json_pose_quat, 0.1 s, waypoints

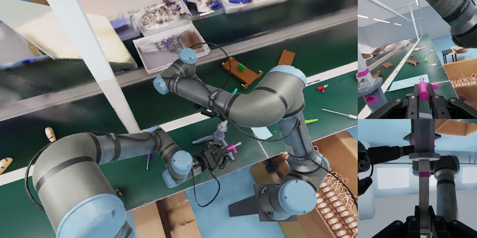R 315 -145 261, -82 -58 -1, 58 -82 -1, 17. L 217 -177 139, 45 -88 -15, -88 -40 -24, 18. Camera -80 39 1008, 46 1 -89, -1 -100 -2
{"right": {"position": [0.315, -0.145, 0.261], "rotation": [0.211, 0.678, 0.218, -0.670], "gripper": 0.017}, "left": {"position": [0.217, -0.177, 0.139], "rotation": [0.269, 0.593, -0.475, 0.592], "gripper": 0.018}}

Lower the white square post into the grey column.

{"right": {"position": [0.315, -0.145, 0.256], "rotation": [0.210, 0.677, 0.216, -0.671], "gripper": 0.000}, "left": {"position": [0.218, -0.177, 0.139], "rotation": [0.269, 0.592, -0.475, 0.593], "gripper": 0.000}}
